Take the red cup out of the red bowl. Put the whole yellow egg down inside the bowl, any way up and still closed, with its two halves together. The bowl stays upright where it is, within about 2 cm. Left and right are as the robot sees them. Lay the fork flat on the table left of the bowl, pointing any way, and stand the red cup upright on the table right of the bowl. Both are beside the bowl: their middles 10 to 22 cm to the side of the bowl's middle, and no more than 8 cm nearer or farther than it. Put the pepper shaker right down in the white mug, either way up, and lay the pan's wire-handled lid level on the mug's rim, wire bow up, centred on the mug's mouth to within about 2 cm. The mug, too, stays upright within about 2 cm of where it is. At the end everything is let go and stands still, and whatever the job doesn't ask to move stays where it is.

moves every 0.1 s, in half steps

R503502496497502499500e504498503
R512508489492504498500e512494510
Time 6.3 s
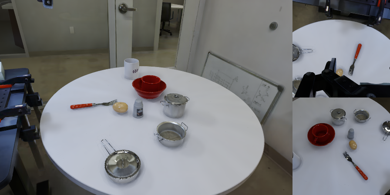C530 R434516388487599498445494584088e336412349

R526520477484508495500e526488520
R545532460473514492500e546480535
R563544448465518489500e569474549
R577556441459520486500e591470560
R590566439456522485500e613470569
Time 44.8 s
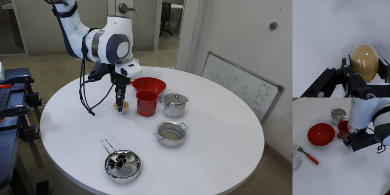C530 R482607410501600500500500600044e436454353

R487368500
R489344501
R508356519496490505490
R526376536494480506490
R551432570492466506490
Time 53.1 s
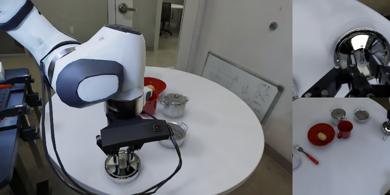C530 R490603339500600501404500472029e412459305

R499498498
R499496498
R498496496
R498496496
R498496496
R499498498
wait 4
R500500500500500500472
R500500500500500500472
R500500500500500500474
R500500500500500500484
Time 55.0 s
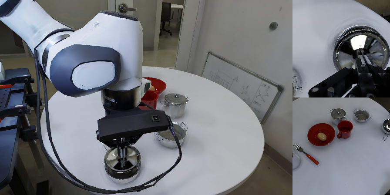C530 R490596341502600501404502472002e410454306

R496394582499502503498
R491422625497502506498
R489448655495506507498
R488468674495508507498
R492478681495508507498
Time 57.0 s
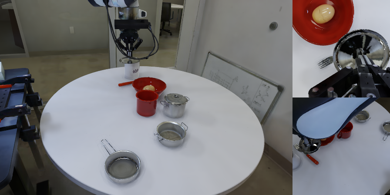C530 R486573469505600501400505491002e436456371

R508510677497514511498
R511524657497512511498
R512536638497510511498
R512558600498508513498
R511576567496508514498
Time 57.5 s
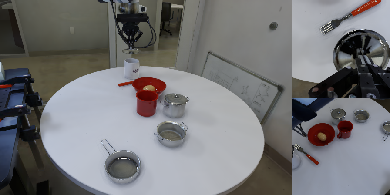C530 R486572497505600502400505495002e435467392

R508582532496508514498
R506580511495506512498
R503568496495504512498
R502556492494502510498
R502544490496500509498
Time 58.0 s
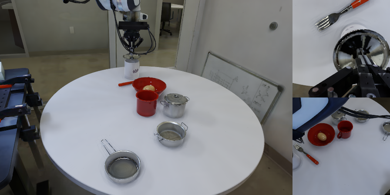C530 R487580500503600502400503498002e435475397

R500540491495498507498
R497534490495498507498
R498532492495498507498
R498530492495498507498
R500530491495498507498
R497530490495498507498
R497532490495498507498
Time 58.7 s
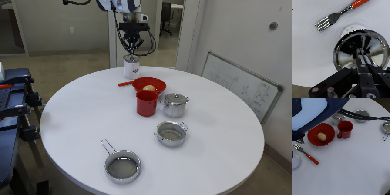C530 R487582500502600502400502498002e435476398

R497528490495498507498
R497520495497500506498
R499508498
hold
hold
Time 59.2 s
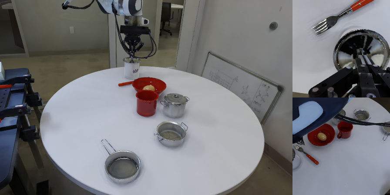C530 R487585499500600500400500497002e435479399

hold
hold
hold
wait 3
R497502499500500500522
R497504499500500500522
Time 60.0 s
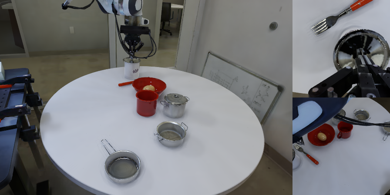C530 R487585499499600500400499498005e435479399

R497504499500500500522
R499504498500500500517
R500492500499500498509
R500480500
R499452498
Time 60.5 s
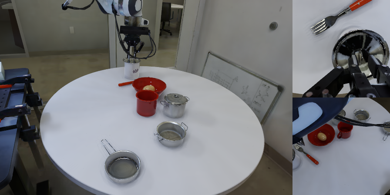C530 R487585499499600500400499498025e435479399

R498426496
R489398479499500498515
R477380460499500498515
R462390441498500496522
R452408426496500497513
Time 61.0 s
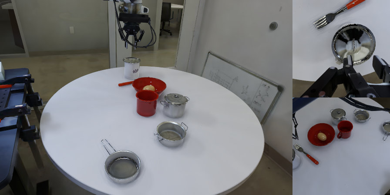C530 R485570499498600502400498497042e435471394

R450438427495502496511
R455460436495502496506
R466476453495504496500
R478484471
R489488483500504496500
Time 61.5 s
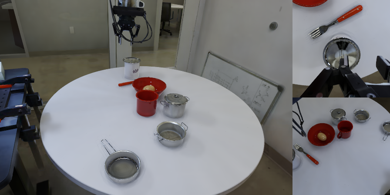C530 R479565491497600499400497496051e436461387

R494488489502504495500
R498486492502504495500
R498486492502504495500
R501486493502502495500
R500490496
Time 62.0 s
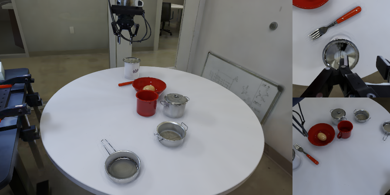C530 R478563490499600499400499497051e435460385

R501494497
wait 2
R504504503
R504504503
R504504503
R504502503
R502502504
R502502504
R503502505
R502502504
R502502504
R502502504
R502502504
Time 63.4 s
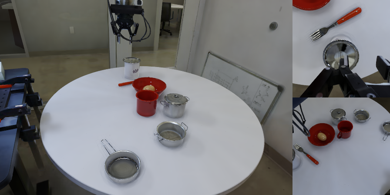C530 R478563490500600499400500497051e435458385

R502500504
R502500504
hold
hold
hold
hold
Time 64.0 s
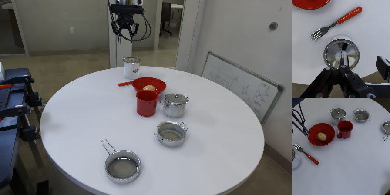C530 R479562490500600500400500497051e435458385

hold
hold
hold
hold
hold
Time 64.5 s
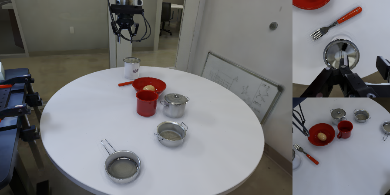C530 R479563490500600500400500498051e435458385

hold
hold
hold
hold
hold
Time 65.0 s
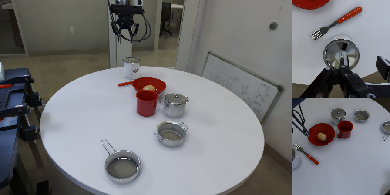C530 R479563490500600500400500497051e435459385

done
